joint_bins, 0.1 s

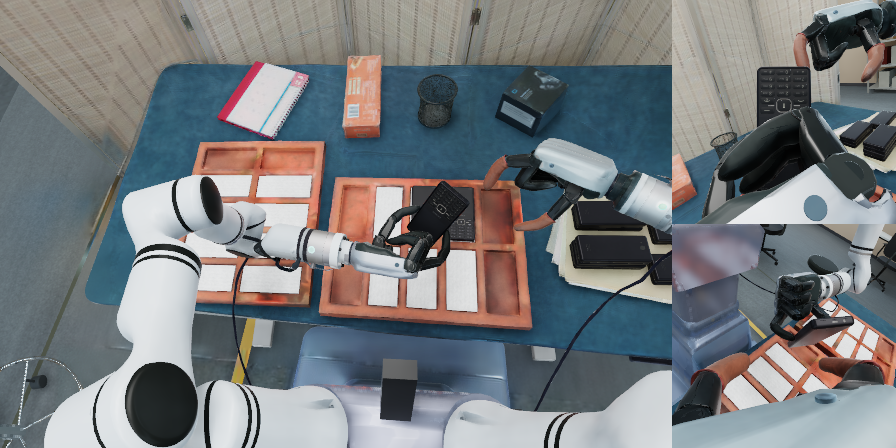R joints 54 -59 -20 -81 -105 87 55, 332 -153 288, -41 78 -48, 75 58 31, 65, tips -6 81 134, -13 139 147, -18 83 83, -33 84 73, -48 86 62. L joints -72 -99 23 -59 113 93 90, 321 -45 242, 78 -62 -4, -62 -76 -20, 54, tips 11 86 127, 27 131 147, 33 80 94, 46 78 77, 62 74 66. Camera 3 2 889, 43 15 -89, 9 -99 -12

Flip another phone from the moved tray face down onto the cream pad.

131 124 129 134 126 131 140 180 128 128 128 128 128 128 128 128 128 128 128 128 128 128 128 126 126 127 135 132 133 133 85 128 128 128 128 128 128 128 128 128 128 128 128 128 128 128
